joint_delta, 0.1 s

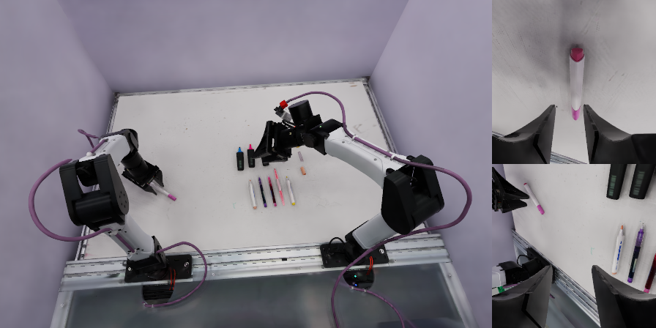R joints 27 89 64 -23 -32 41, 289 -36 166, 25 73 -64, 7 -67 -74, 45. L joints 12 101 64 -55 0 -43, 265 332 39, -5 -1 -100, 81 -59 -3, 31. Camera -137 27 889, 48 -2 -87, -7 -100 -2

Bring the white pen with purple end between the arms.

R500501502500500500501 L500514483550500505501
